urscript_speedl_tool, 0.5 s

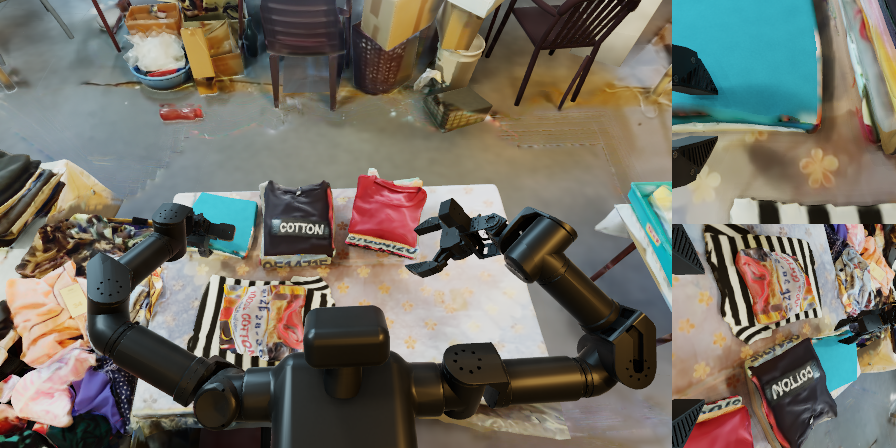R 192 938 485, -67 73 16, 30 6 95, 108. L -409 1208 647, -6 96 27, -17 26 -95, 40. Camera 1276, 1 86 52, 100 -1 0

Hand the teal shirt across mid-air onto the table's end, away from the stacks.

speedl(in_tool([0.000, 0.000, 0.000, 0.00, 0.00, 0.00]), a=5) # right
rq_move(0) # right
speedl(in_tool([0.001, 0.005, 0.024, 0.00, 0.00, 0.01]), a=5) # left
rq_move(255) # left
